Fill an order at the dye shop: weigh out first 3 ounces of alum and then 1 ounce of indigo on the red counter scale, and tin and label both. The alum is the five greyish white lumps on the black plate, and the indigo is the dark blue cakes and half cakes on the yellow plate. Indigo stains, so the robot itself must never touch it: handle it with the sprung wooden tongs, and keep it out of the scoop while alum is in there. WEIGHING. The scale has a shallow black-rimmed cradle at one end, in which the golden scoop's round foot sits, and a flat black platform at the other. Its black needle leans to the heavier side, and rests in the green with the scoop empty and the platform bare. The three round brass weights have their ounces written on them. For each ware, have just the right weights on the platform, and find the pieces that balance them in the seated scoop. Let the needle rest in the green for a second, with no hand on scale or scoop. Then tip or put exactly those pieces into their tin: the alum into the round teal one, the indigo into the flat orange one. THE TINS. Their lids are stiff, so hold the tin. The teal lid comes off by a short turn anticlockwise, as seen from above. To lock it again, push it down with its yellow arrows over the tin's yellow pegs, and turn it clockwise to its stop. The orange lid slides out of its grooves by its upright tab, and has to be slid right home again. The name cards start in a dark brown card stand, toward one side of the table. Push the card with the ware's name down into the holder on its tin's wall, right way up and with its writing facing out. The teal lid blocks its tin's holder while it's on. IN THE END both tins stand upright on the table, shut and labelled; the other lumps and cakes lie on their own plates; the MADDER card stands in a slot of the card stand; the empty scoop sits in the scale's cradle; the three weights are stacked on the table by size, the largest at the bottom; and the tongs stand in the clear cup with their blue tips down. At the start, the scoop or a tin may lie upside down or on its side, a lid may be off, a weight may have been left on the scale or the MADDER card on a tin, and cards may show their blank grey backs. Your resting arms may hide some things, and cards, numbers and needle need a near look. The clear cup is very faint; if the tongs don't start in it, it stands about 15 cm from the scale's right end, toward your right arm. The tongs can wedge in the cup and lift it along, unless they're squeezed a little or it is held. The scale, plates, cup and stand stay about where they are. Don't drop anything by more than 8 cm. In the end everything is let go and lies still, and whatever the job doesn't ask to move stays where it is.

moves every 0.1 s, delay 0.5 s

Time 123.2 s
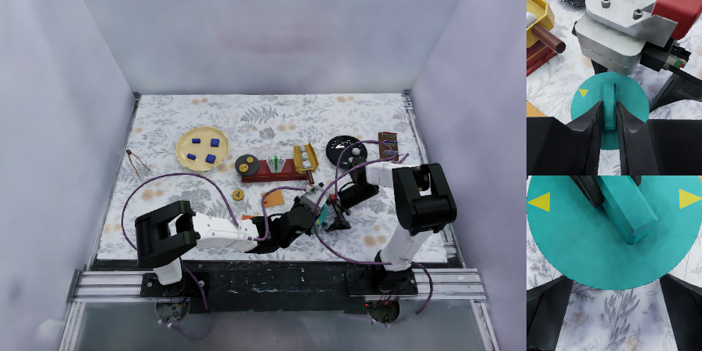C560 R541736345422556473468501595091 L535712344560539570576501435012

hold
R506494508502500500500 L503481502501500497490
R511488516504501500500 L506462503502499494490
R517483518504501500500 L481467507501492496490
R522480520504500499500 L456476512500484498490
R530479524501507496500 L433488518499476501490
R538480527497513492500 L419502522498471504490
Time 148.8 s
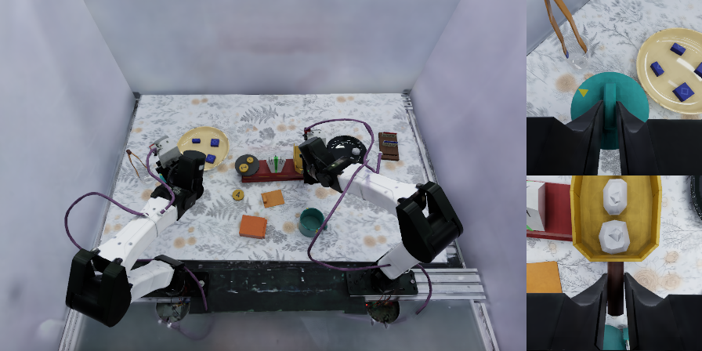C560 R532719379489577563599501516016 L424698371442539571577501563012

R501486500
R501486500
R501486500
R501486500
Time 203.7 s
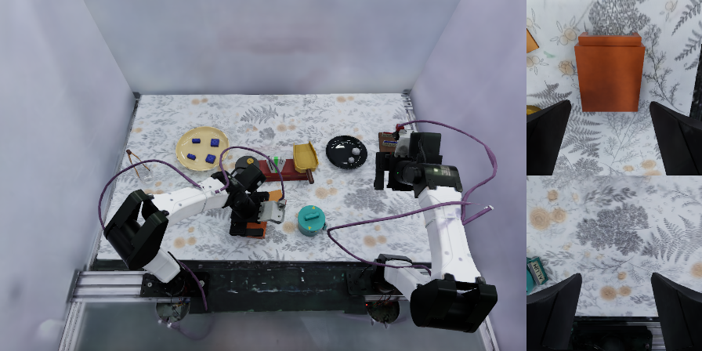C560 R585695358499582557600501500072 L484730338532595495486499401083

hold
L500506500
L499513501
L499520500
L500525500
L501524501
L502523501
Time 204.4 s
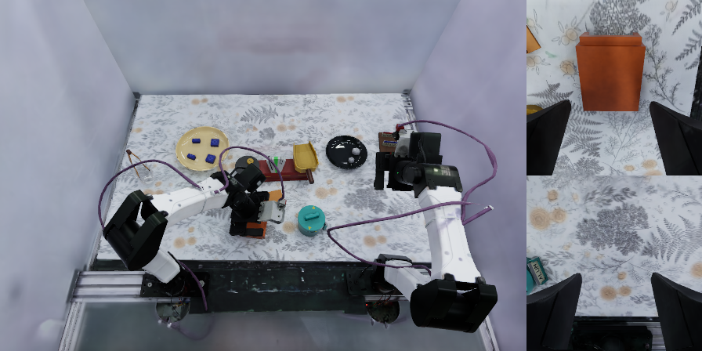C560 R585695358499582557600501500072 L485729339533594495486500401083

L502517501
L501512501
L501508500
L499508498
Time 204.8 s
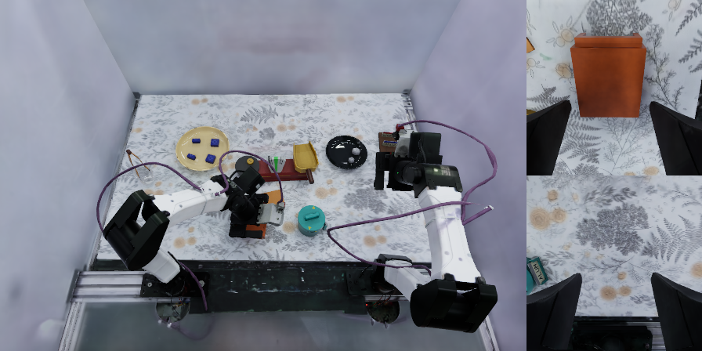C560 R585695358499582557600501500072 L484734338533594496485501401083

L498508498497499502500
L498508497497499502500
L498508497497499502500
L499505498
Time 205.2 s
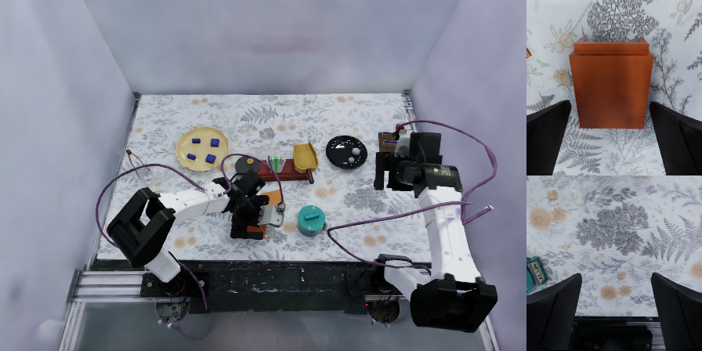C560 R585695358499582557600501500072 L485736339534594497485502401083

L500502499499499500460
L500500499499499499460
L500500499500499499460
L500500499500500499460
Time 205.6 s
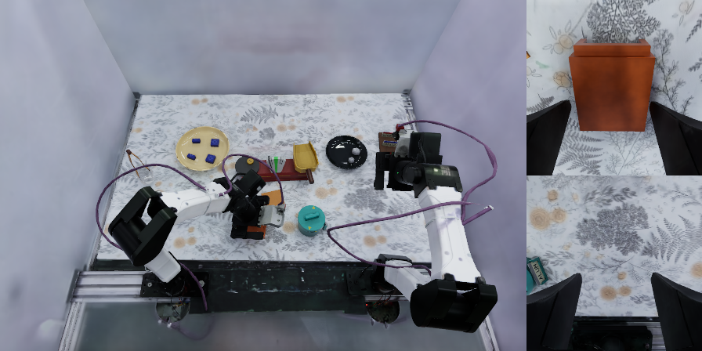C560 R585695358499582557600501500072 L485738339533594495485500401083

L500500499500500500460
L500500499500500500460
hold
hold
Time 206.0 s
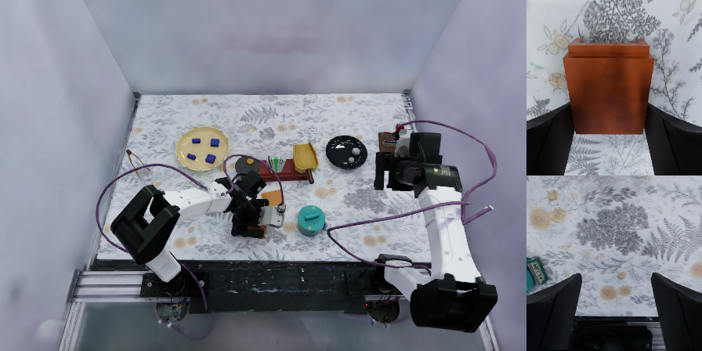C560 R585695358499582557600501500072 L485738339533594495485500401064

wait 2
R489491506500501506500 L505486504501500498490
R478483511500501513500 L509472509503500496490
R456480516495502526500 L513457513506499491490
R437483517489503538500 L516442518510498487490
R423489512482504547500 L520434524515496479490
R417490506476505551500 L521432527517494474490
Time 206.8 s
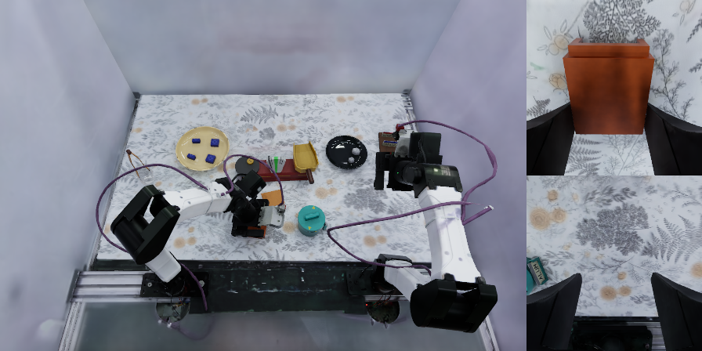C560 R585695359499582557600501500072 L485738339533594495485500401064

R417487501472507552500 L523435530518493470490
R418482498469507551500 L526437533519493468490
R422479497465507549507 L529437535520493466490
R426478495462506548507 L531434537521493465490
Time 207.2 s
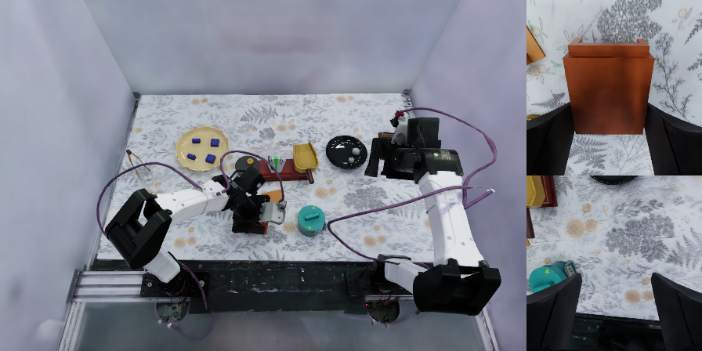C560 R573689366479583553597525498072 L487728342540592502486508401064

R432476494458505545511 L533429539522493464490
R437474494456504543506 L534425540524493464490
R442471497455503541509 L531429537522494466490
R447470498453502539506 L527435534521494469490
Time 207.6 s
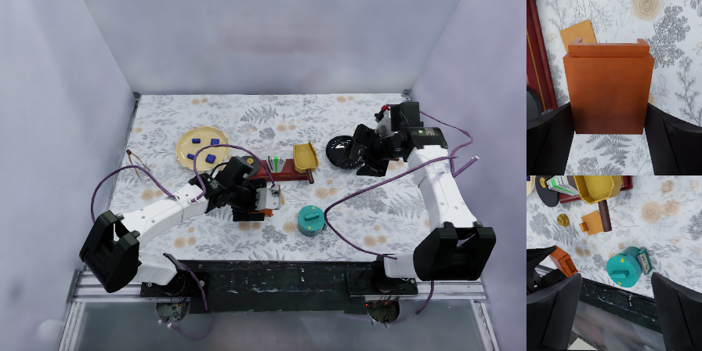C560 R551688368446577534576562481073 L492713349561577520497527404064

R452478496455502534507 L521449527517496475490
R456487495457501530500 L516462522514496480490
R466492493469501522500 L511471517510497486490
R476499492477500515500 L507477513507498490490
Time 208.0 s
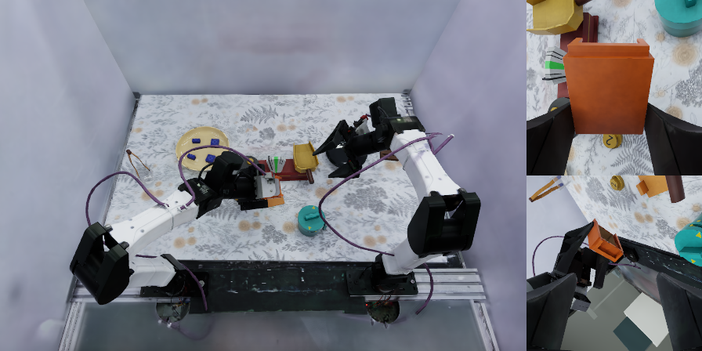C560 R534685369422561509550571450084 L499700358577553536513542410064

R487499495486500510500 L505479511505498493490
R493497497491500507500 L503481509505499494490
R497499495492499506500 L503483508504499495490
R498500493492498505500 L503483508504499495490
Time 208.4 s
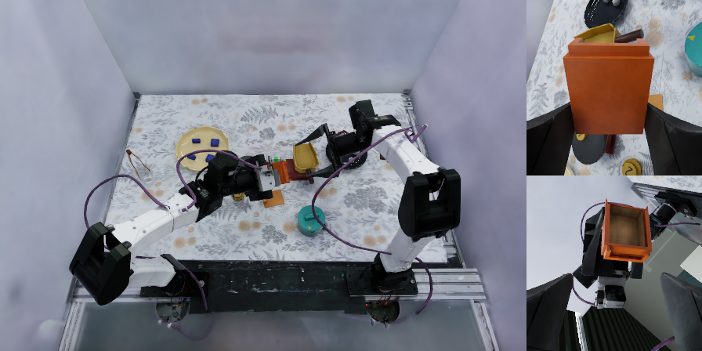C560 R520683368409540492531558425091 L503693363583535543523549416064

R498501491493498504500 L502485507503499496490
R499502491493498504500 L502487506503499497490
R499502492494498503500 L502490504502500498490
R499501495496498502500 L502491503
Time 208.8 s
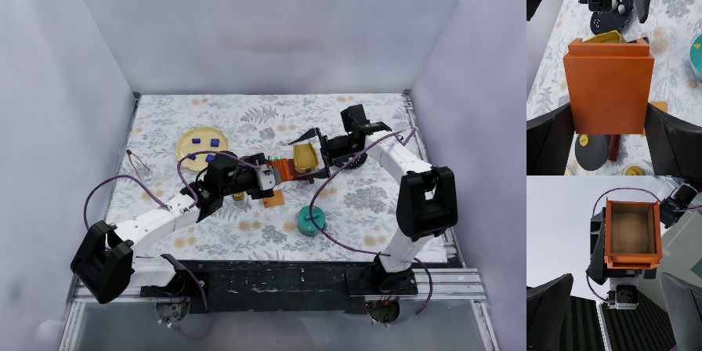C560 R518683369407535492527554421091 L504692364584533544525550417064

R499499497 L502493502
L501494501
L501497500
hold
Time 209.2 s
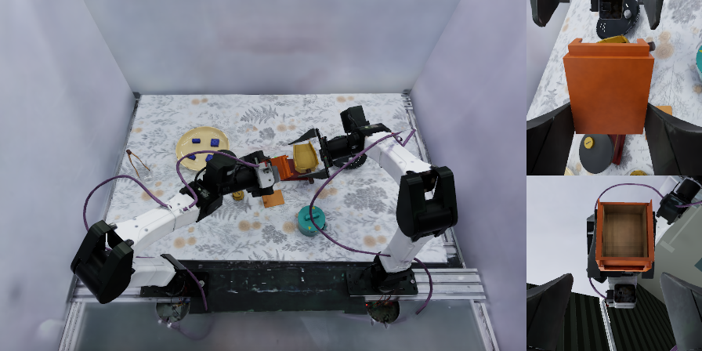C560 R517683368406532490526551418091 L504690365584530546527551418064

hold
hold
hold
L500502499
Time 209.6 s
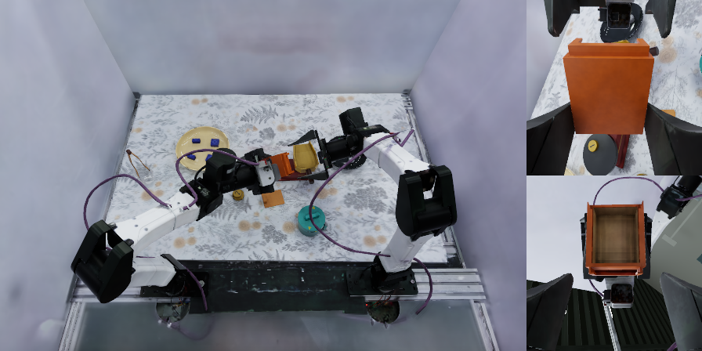C560 R517683367405530488526551418091 L505688366584528546527551419064

hold
hold
R496499501
R492499500503500500500
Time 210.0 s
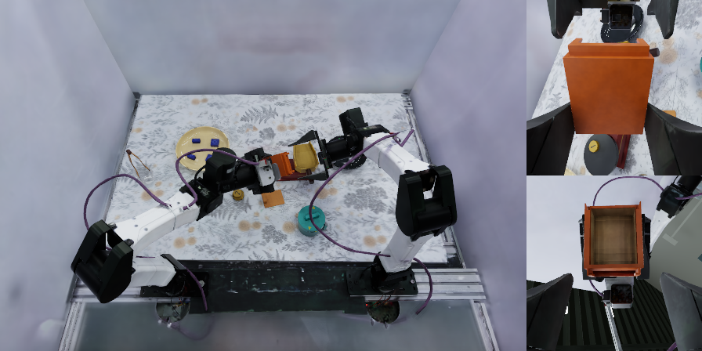C560 R517683367406531488527550417091 L505688366584528546527551419064

R488500500
R487501500
R488503501 L499502499
R489505501501503499500
R489505502501503499500
R489504502501504499500
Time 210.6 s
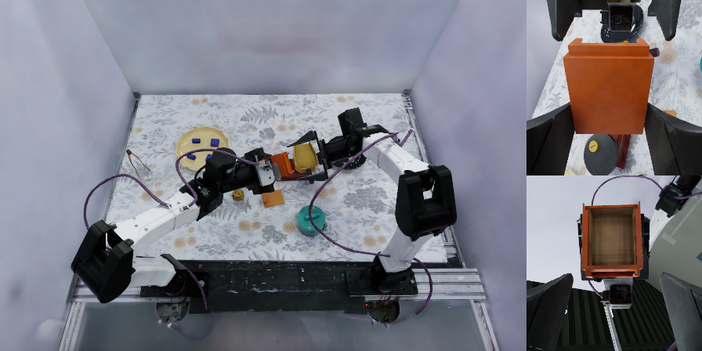C560 R515683366406530487528551418091 L505688366584528546527551419064

R490503503502504498500
R491504504501504498500
R494501504502504498500
R497501504502503499500
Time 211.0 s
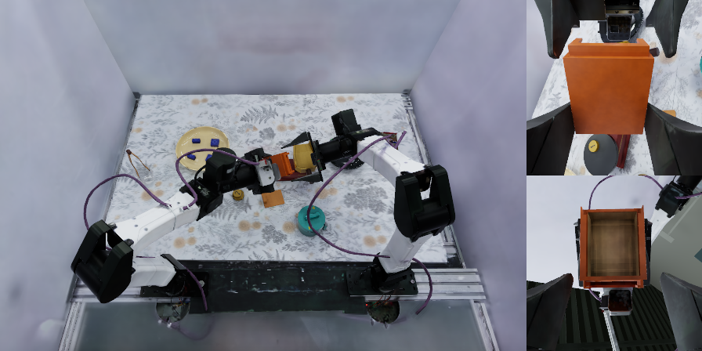C560 R512684366406529485528550418091 L505688366584528546527551419064

R499501503501503499500
R500502502501503498500
R501502502501503498500
R501502502501503498500
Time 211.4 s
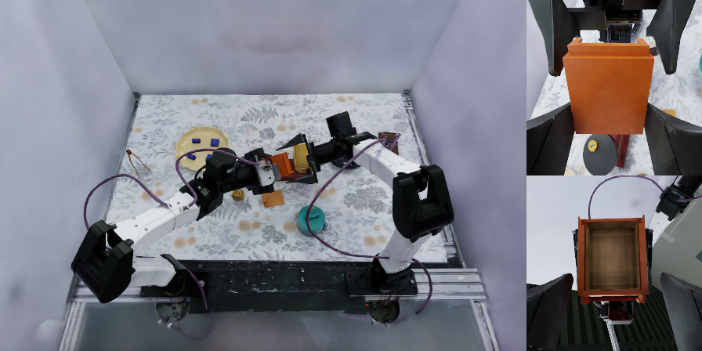C560 R509685366406530486528550418091 L505688366584528546527551418064

R501501501501503499460
R501499501501502499460
R500497501502501500460
R500496501502500500460
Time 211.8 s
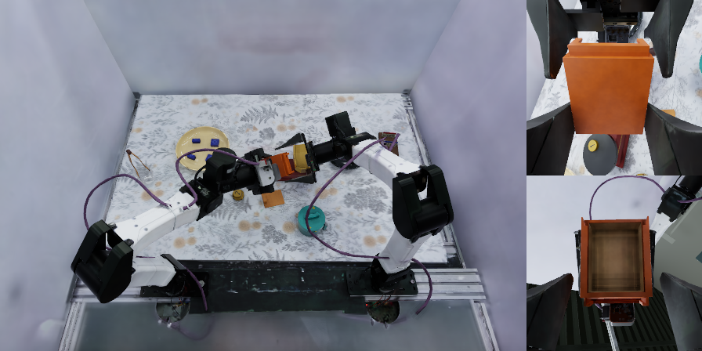C560 R508685366406530486528551418091 L505688366584528546527551418064

R500497501502500500460
R500497501502500500460
R500497501
R500497501
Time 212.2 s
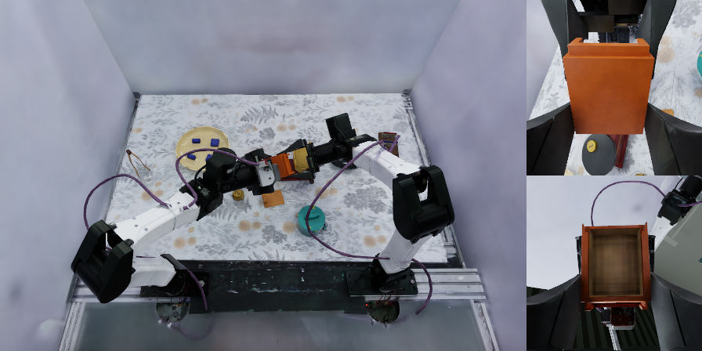C560 R508686366406531488527550417064 L505688365585529545526551418064

R500498501
R500498501
R500498501
R500498501
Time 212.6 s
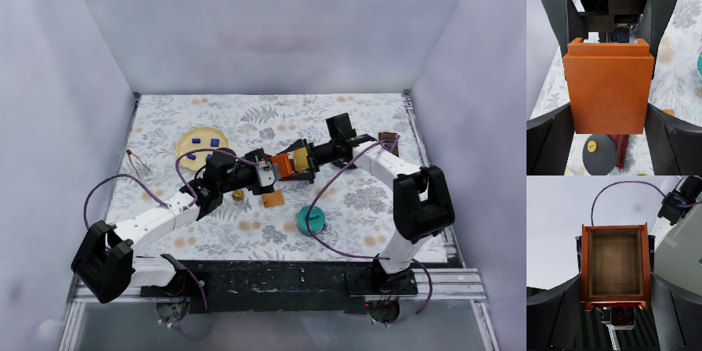C560 R508686366406531488527550418064 L505688365585528545526551418064

R500498501
R500498501
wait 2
L500501500500499500528
L500501500500499500528
L500502500499499500527
L501501499
L501501498
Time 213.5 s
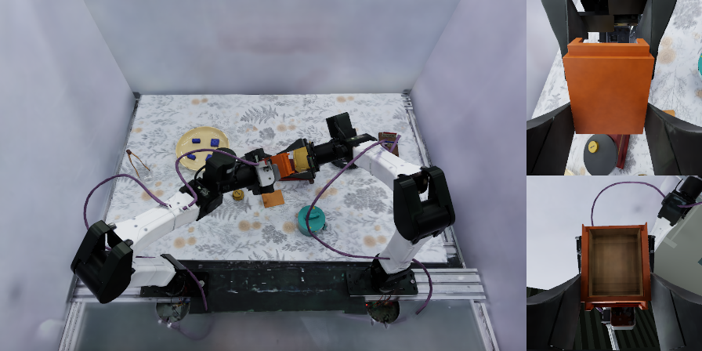C560 R508686366406532488527550418064 L505688365585528545526551418064

L502501498
L501501498
L495498495
L489495492501501499500
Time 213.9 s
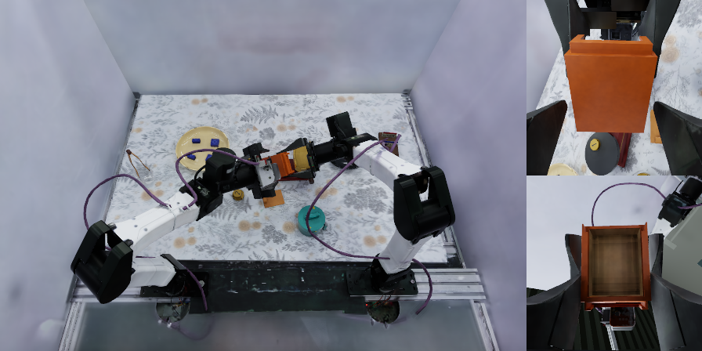C560 R508686367406532489527551418064 L504688366584528547528552419091

L483493488
L477492486
L479496488
L483503489497502503500
L490509492496503504500
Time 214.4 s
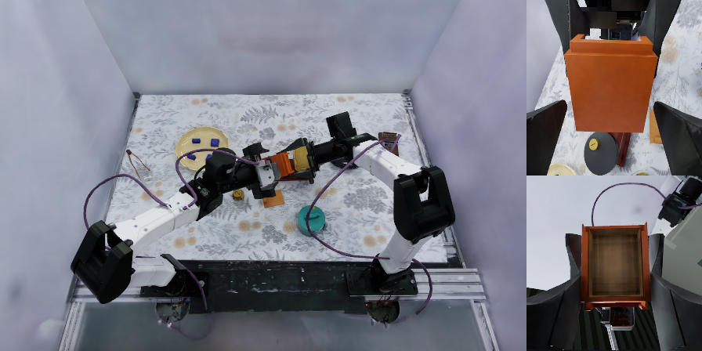C560 R508686367406532489527551418064 L504687365584528547528551419091

L495513494496503504500
L497511496497503504500
L498509497498503503500
L498507498499502503500
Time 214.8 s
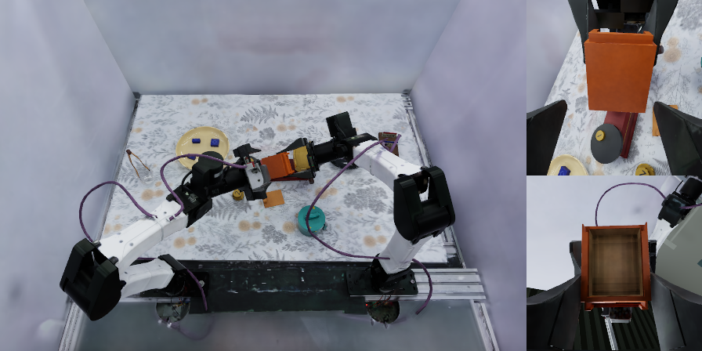C560 R508686367406532489527551418064 L497682363584523549532553421091

L498506498499502503500
L499505498
L499504499
hold
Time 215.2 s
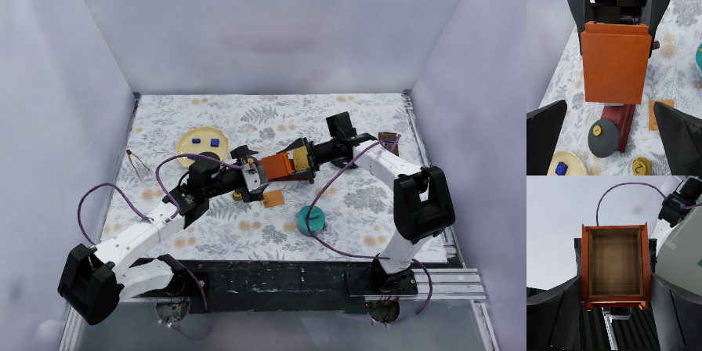C560 R508685367406532489527551418064 L497684362584526548530551420091

hold
hold
L501498501
L501498501
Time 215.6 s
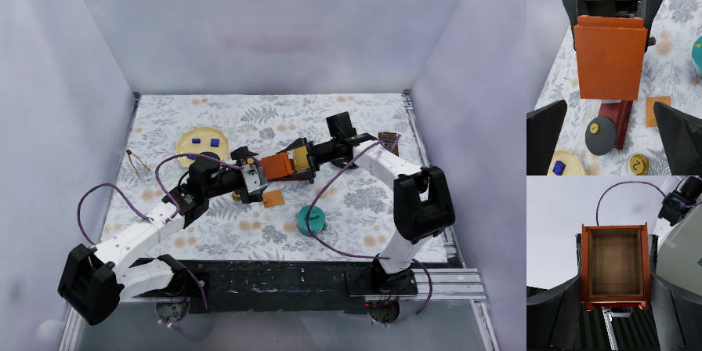C560 R508685366406531488527551418064 L496685361584528546528551418091

L501498501
L501498501
L501498501
L501498501
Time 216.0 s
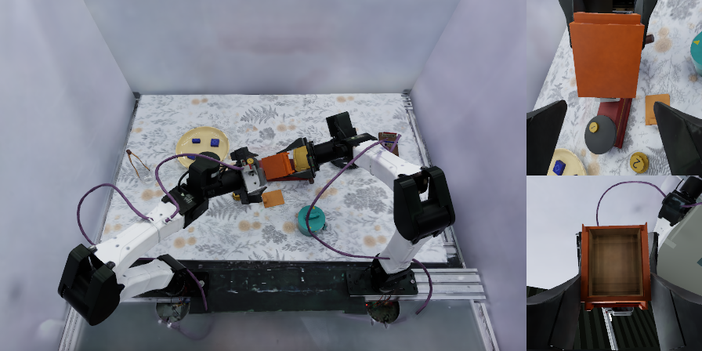C560 R508685366406531488527551418064 L496686361584529546527551418091

L501498501
L501498501
L501498501
L501498501
L501497500
L501497500
L501497500
L500497500
L500498500
L500498500
hold
R496500499509497501490 L489497499497494499500
R492499498519493501490 L478496498494488498500
R486507493532487501490 L457490499487476496500
R481515488542482501490 L439487500481466494500
R477522487549479500490 L425496501474458495500
R478528489553479499490 L420508499468455495500
R479530490555479499490 L418522496464454496493
R481531489556480499490 L416532493461453497493
R481532489556479499490 L417535490460453498489
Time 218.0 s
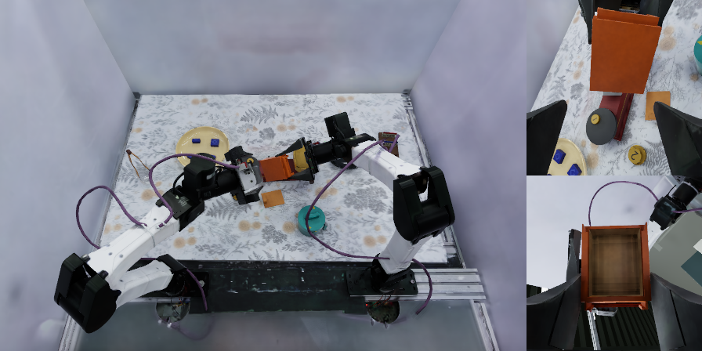C560 R506686363406531485533566433064 L488681360578528556540546421091

R482535488556479499490 L418534488461454497494
R483537488556479499490 L420532486462455497490
R484536488556480499490 L422532484463456496494
R482530491558480500490 L434530482468462496492
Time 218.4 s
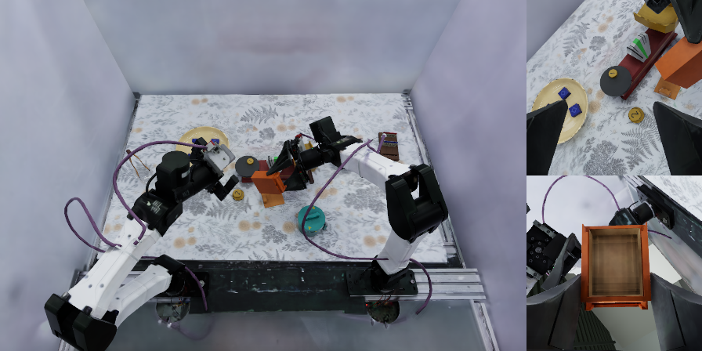C560 R500694356410538480542588476064 L465678362551540576573525437085

R481524495560480502490 L445527482473467496500
R479521497561480503490 L466532480478478497500
R479521499560480503490 L479536480482485498500
R479522501560480503490 L491529484487492498500
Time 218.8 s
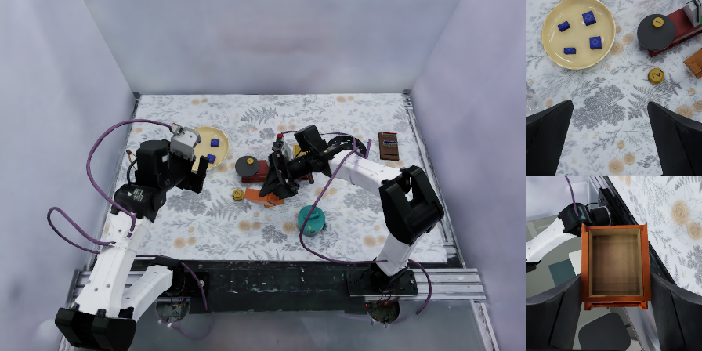C560 R495704348414547478541587527064 L441683362518563576596508471074

R478521502560481504490 L494523487491495499500
R479523505555483504490 L496519489492496499500
R480523507551485504490 L496517490493496499500
R483516514539491505490 L496517490493496499500
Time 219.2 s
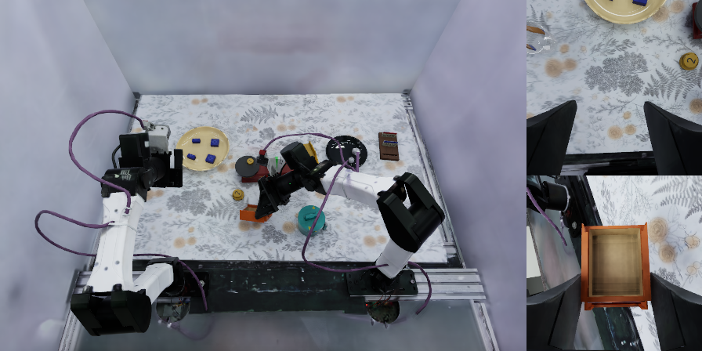C560 R490714340418554482526564573064 L427689360501577564600501496070

R486513518528496505490 L496517490493496499500
R489507520518500504490 L497515491494497499500
R491504518512502502490 L498510494496498500500
R493500514509503502490 L499504497
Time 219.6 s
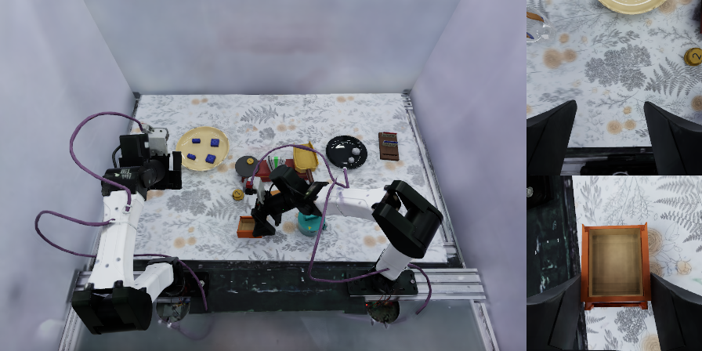C560 R487724333420559488505525597064 L427690359501578562600501497070

R494499512507503502490
R494499510506503501490
R495500509505503501490
R496501507504503500490
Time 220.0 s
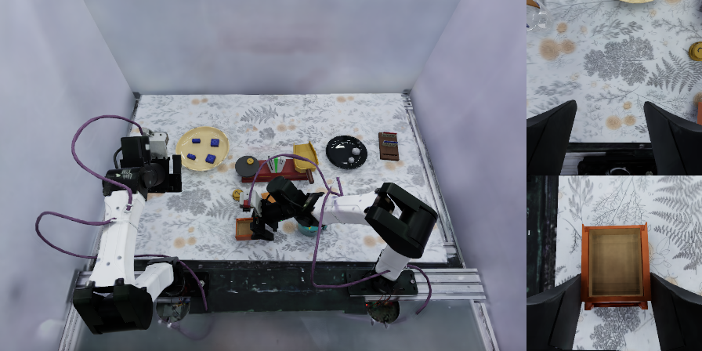C560 R485728334419558494498507600064 L426695356500582558600500500070

R497500505503502500490
R498500503
R498498502
hold
